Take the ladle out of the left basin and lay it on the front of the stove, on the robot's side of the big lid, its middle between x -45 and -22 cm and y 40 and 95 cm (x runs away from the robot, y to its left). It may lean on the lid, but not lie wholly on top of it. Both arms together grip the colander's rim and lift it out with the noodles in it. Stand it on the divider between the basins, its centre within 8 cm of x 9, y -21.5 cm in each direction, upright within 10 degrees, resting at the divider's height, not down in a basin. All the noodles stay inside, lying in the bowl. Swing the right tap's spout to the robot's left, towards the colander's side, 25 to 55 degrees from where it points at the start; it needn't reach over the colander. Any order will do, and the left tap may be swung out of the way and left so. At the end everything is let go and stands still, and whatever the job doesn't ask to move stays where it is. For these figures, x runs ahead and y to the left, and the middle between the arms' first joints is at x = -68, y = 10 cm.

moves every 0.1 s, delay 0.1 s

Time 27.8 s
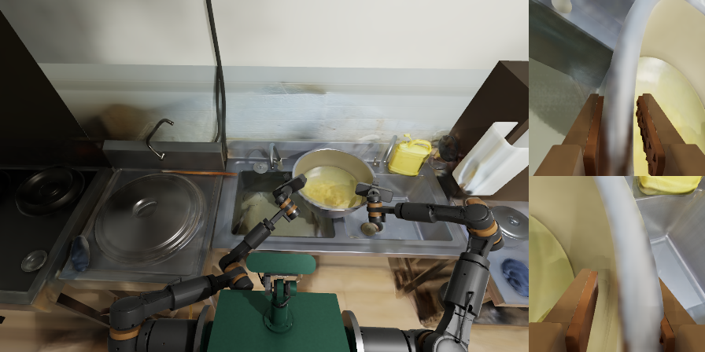C550 R628748437537566565591490459018e649662343 L538748449530557576579440513015e470739340

R511501502 L512498501501499496490e497497505
R510501502 L511499501501499496490
R509501502 L510498500501500496490
R508501502 L509499500500499497490
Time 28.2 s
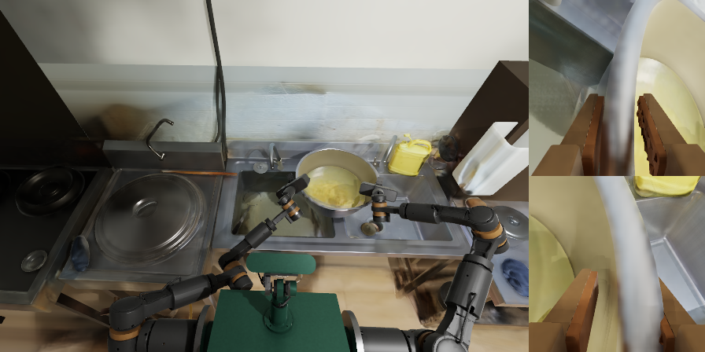C550 R632748438537566566591490460018e652663341 L542748450532555577577437513016e469737341

R505500501 L506499500
R505501501500499500490 L505498500
R506501501 L507499500
R506501501 L508500500
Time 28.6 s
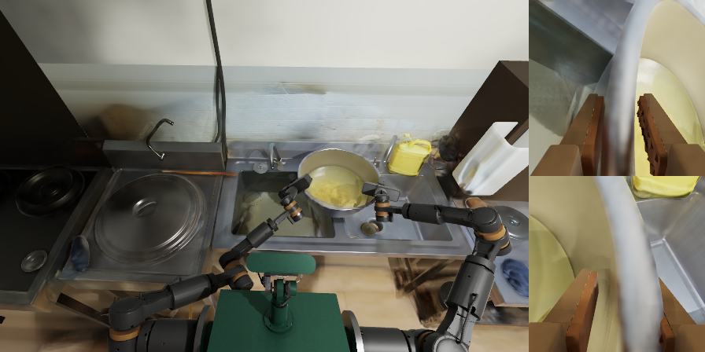C550 R635749439536566566591490460018e654663340 L544748449532555577576436514016e470736341

R505502501 L507499500
R505502500 L505499500
R504501500 L504499500e497499504
R502502500 L504500499
